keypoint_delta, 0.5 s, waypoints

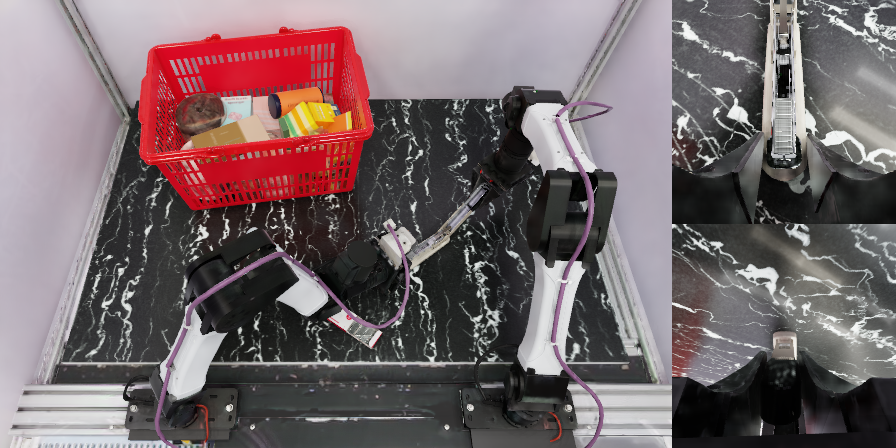R 296 873 584, -9 99 -4, 57 2 -82, 28. L 129 938 461, 76 35 55, 58 1 -81, 37. Camera 957, -1 86 51, 100 1 0

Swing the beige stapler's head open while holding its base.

R502520503504501484496499496 L500498501478504528521504469
